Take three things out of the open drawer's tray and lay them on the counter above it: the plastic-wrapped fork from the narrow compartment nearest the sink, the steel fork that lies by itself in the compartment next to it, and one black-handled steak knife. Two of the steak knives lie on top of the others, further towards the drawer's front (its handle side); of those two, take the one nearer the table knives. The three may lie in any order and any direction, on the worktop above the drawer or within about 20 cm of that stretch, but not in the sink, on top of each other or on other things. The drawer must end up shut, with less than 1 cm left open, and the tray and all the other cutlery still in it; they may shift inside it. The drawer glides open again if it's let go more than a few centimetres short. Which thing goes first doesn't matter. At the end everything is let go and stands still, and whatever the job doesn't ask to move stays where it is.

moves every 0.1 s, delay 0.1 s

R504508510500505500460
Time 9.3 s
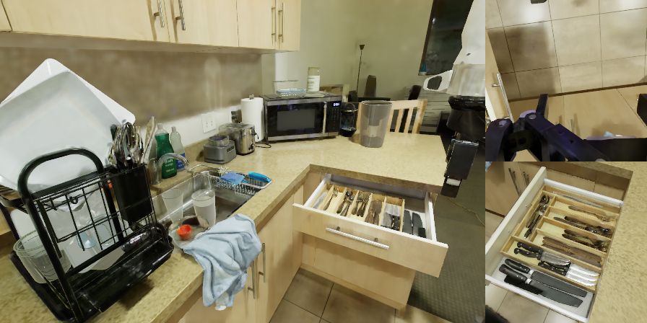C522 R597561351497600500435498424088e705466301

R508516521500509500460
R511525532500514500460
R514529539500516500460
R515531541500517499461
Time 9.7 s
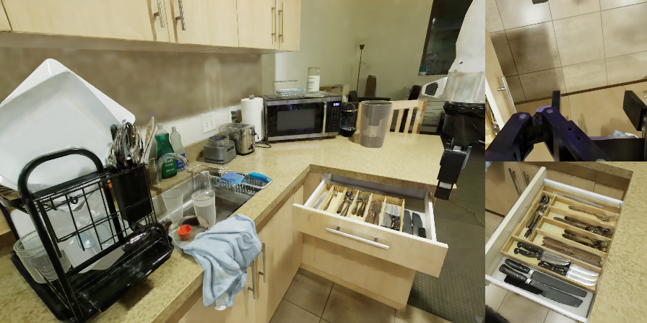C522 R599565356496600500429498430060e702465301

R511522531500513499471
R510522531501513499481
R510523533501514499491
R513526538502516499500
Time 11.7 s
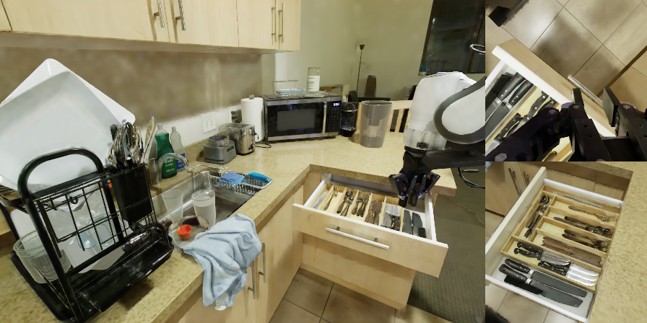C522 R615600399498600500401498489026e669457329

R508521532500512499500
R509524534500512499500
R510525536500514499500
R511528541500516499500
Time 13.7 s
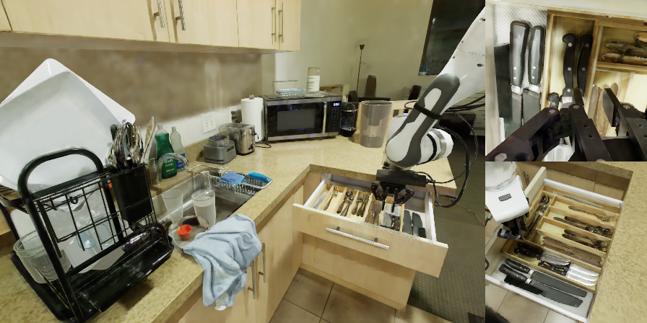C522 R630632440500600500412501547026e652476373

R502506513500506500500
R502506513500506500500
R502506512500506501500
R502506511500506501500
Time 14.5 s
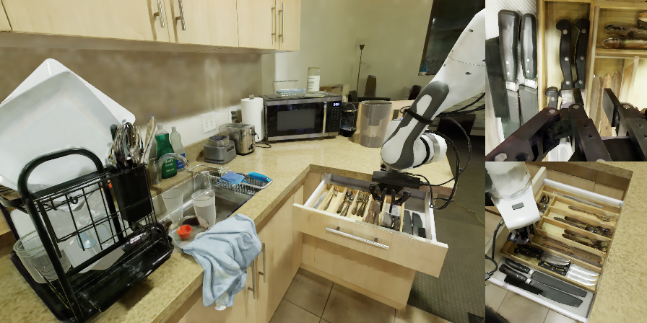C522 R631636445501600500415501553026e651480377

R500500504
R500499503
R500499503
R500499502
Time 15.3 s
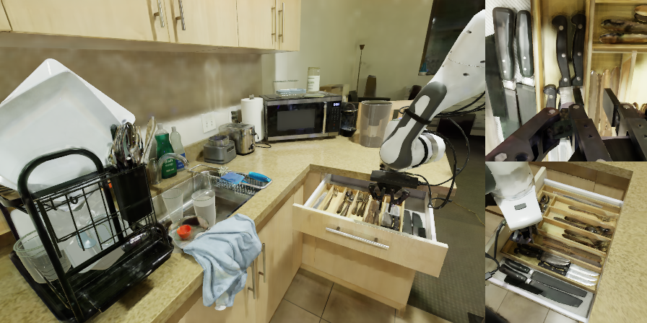C522 R631636446500600500417500555026e650481378

hold
R495513496497500496500
R490526493494500492500
R490536495495500492500
R492540499497499494500
R499532502499499496500
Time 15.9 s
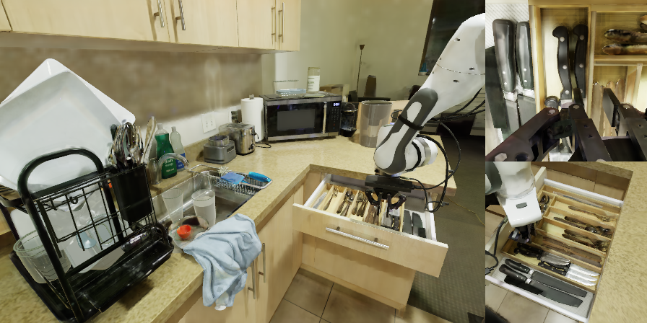C522 R628642443505600495418507556026e646484380

R504527504
R505522506
R503515506
R501514506
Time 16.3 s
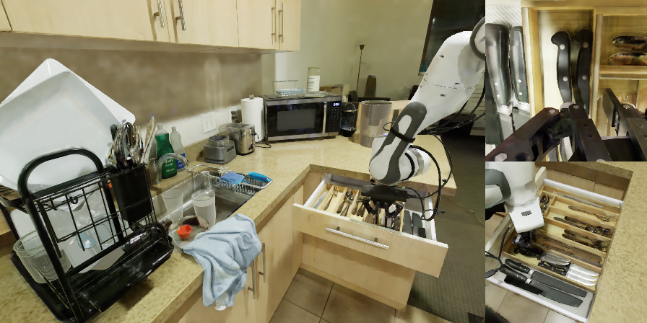C522 R629650443508599493418510556026e642491383

R500513506
R500512505
R500512504502499501492
R500512504502499501492
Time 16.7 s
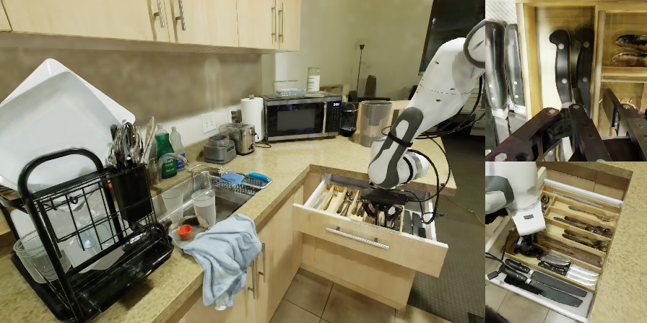C522 R629653443508599493418511556025e641494385

R499510504502499501493
R499510503
R499510503
R499508503
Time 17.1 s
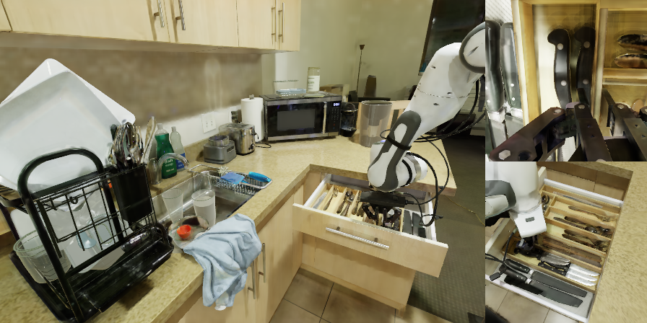C522 R629656443509599493418511556018e640496386

R499506503
R499504503
R499502503
R499501502
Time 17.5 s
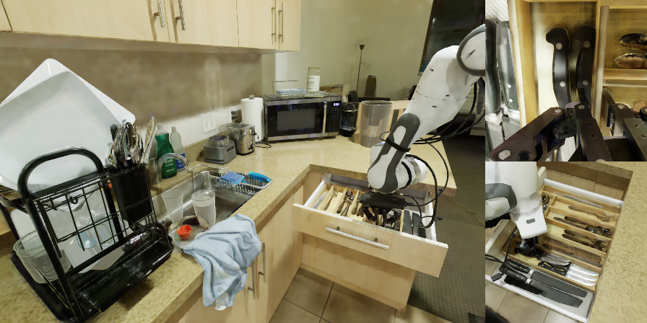C522 R629657444509599493418511556018e640497387

hold
hold
hold
R500501499
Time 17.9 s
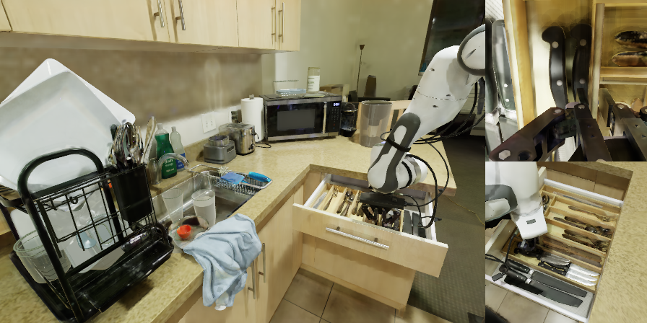C522 R629657444507600494418509556018e641497387

R500501498
R501502498
R501502498
R501501498
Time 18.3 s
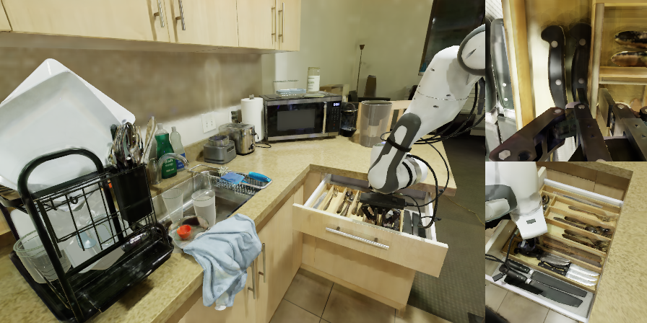C522 R629657445507600495417509556018e641497387

R502503497
R504504496
R505505495500500500509
R506505494500500500509
R507506493499500500517
R508506493499500499510
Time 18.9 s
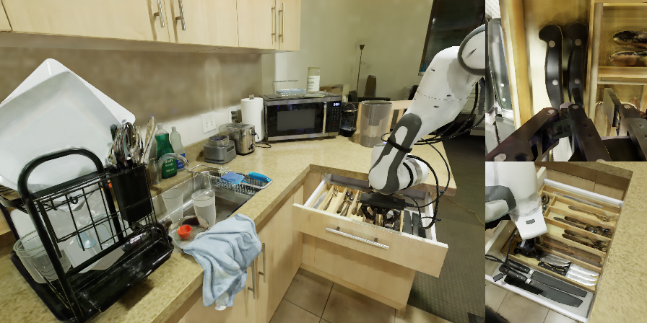C522 R628657445507600496417508556028e641497387

R508506492498500499517
R507506493498499499509
R507507493498499499518
R506506494499499500510
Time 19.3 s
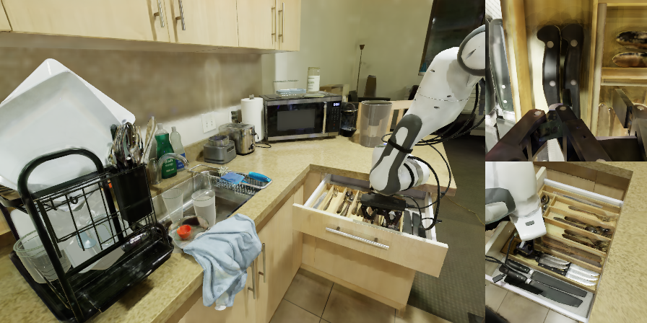C522 R629658445506600496417507556047e642497388

R506507494499499500518
R506506495500499500509
R506507495500499501517
R505506496500499501508
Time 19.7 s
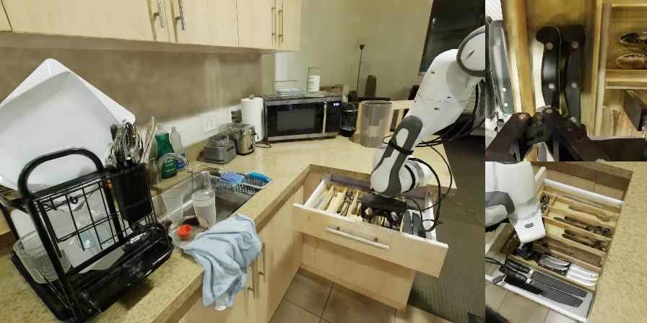C522 R629659444506600497418507556066e642498388

R505505496499499501508
R505503497
R502494498
R500486500
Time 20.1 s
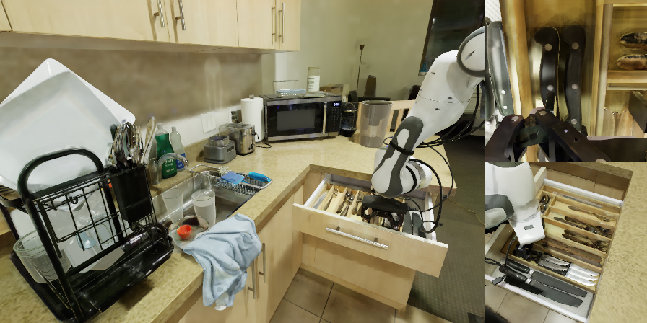C522 R629660444505600497418506557075e643498389

R500473500501498502500
R500461500502498503500
R509458501502498504500
R518458501501499504500
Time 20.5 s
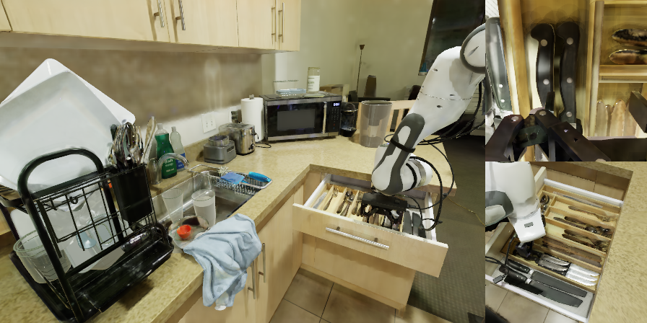C522 R629656445503600499417503556075e644496388

R525465501500499503460
R527472501499499502460
R523478500499499501460
R517482498498499501466
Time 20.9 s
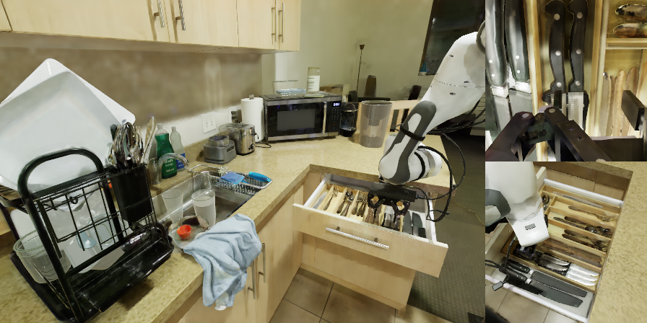C522 R635649449501600501417500556057e650490386

R512484496498499500476
R509485495498499500486
R509486495
R510486495498498500500
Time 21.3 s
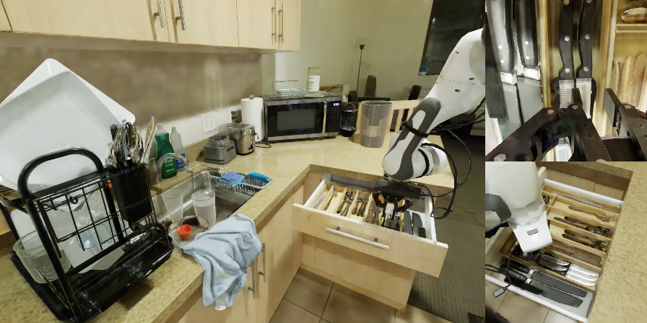C522 R639647450500600502418499557028e652489386

R512486496497498500500
R512486496497498500500
R510487495497499500500
R506488494497499500500
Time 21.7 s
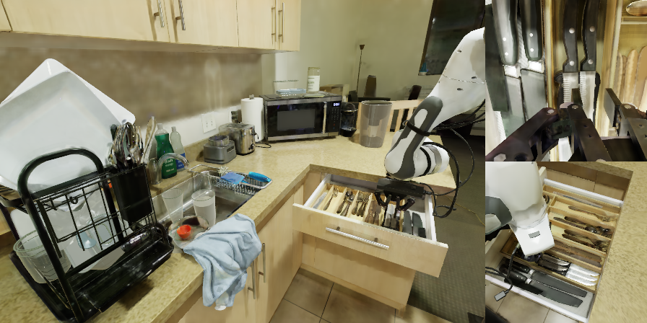C522 R641646451500600502417499556028e654488386

R504488493497499500500
R502489492497499500500
R502489492497498500500
R502489492497498500500
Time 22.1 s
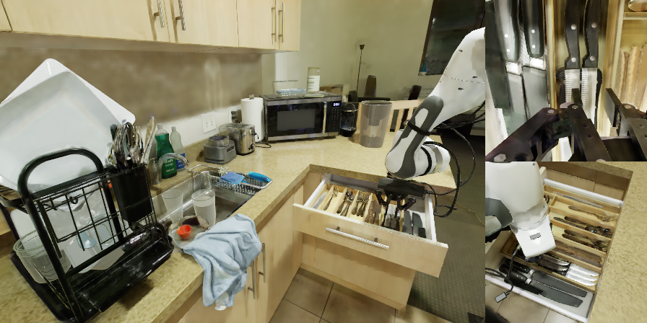C522 R642646451500600502417499556028e654488386

R502489493497499500500
R502492495
R502495497
R502499499
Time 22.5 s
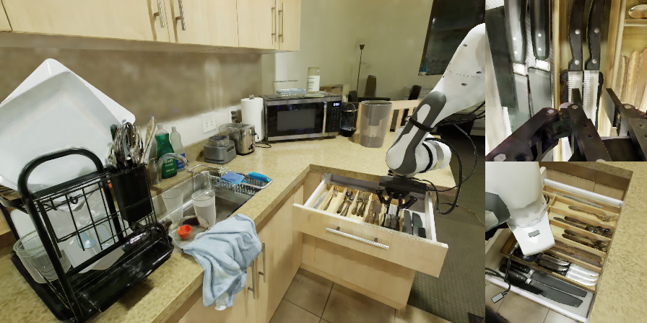C522 R642643449500600500417500555028e655486384

R501502500
R500503501
R499503501
R499503501
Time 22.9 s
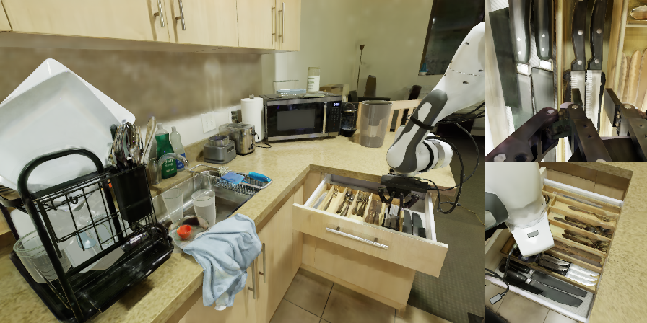C522 R643642449500600499417500556028e655485384

R499503501
R499503501
R499503501
R499503502
R499502502
R499502502
R499501503
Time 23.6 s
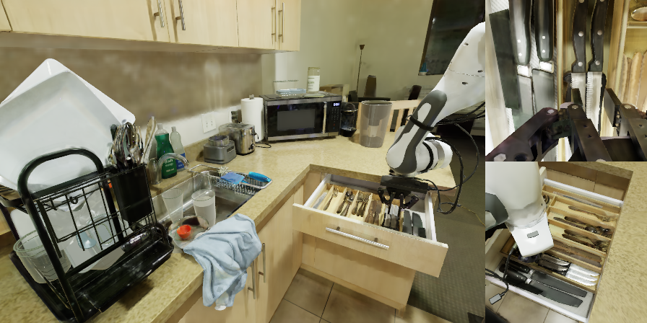C522 R642643448500600499417501556028e655485384

R500501503
R500500503
R500500503
hold
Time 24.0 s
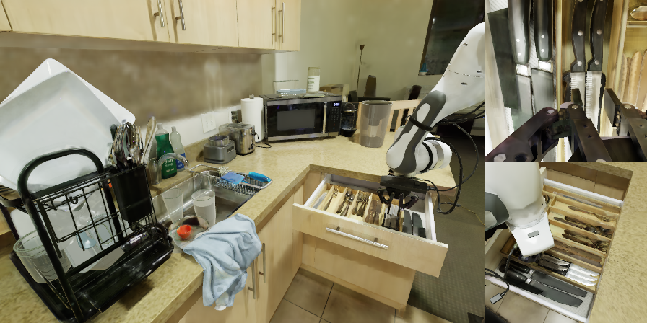C522 R642643449500600499417501556028e655485384

hold
hold
hold
R486503495499500498509
R473506491497500496509
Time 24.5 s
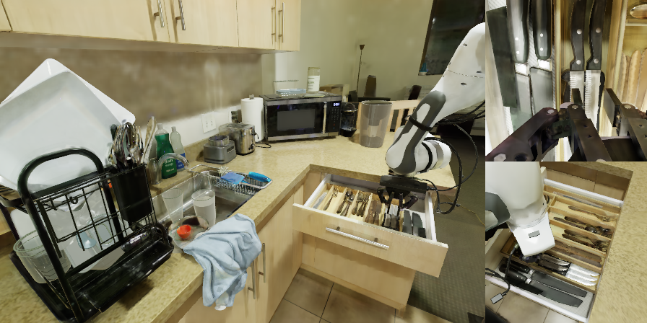C522 R642643449500600499417501555029e654486384

R461508487496500494507
R456509485495501493500
R468507489496502494500
R485511494498502496500
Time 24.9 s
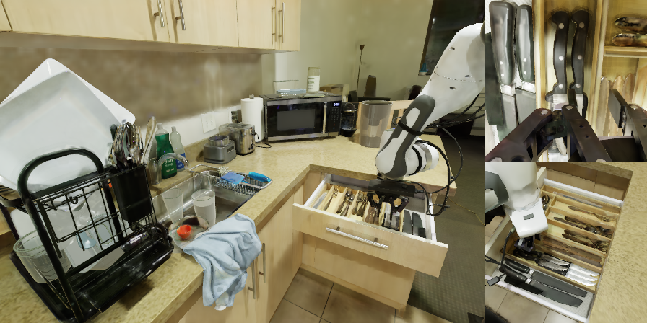C522 R631645446504600497416505554037e646487383

R500514499498502497500
R508519501498503498500
R508522502499503498500
R505518502
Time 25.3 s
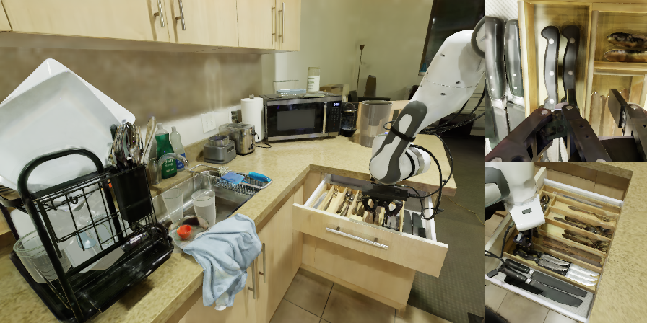C522 R628649444507600495416508554037e642490383

R502517502
R501514503
R500512503
R500511502
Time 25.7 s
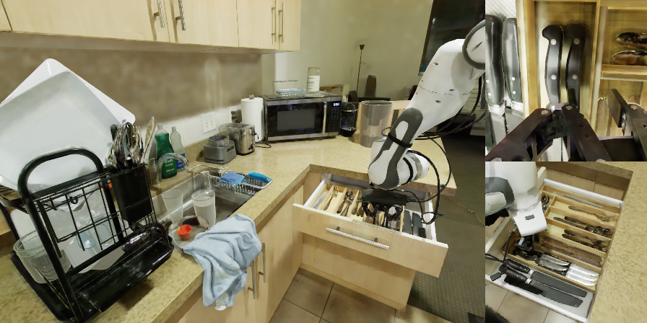C522 R629654444508599494416510554037e641494385

R499511502
R499510502
R499510502
R498510502
